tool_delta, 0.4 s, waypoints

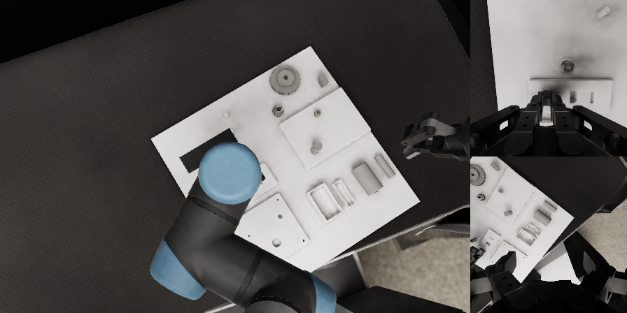R 269 534 103, -1 100 -3, 93 0 -37, 85. L -8 794 91, -1 100 1, 85 0 52, 9. Camera 833, 0 98 21, 100 0 0

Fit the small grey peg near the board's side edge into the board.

R500500500 L500500501500500500512
